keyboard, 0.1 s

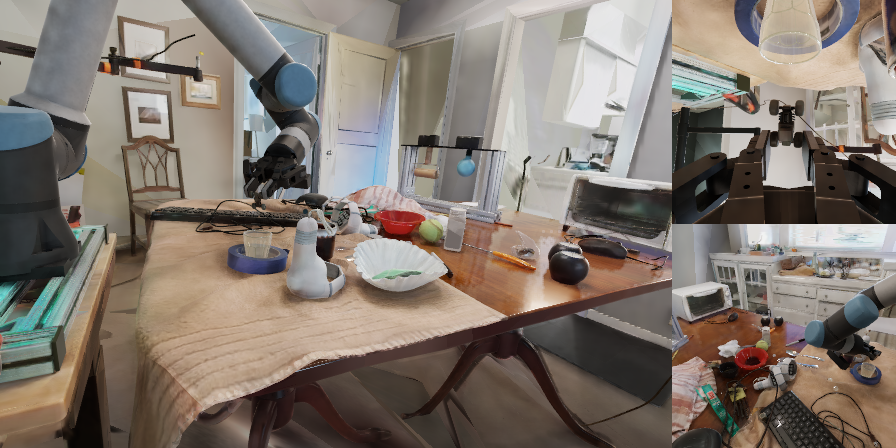R -132 89 608, -20 44 -88, 98 0 -22, 24. Camera 237, 2 23 97, 100 -8 0

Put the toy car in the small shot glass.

> f7 s1 i1 l1 x24
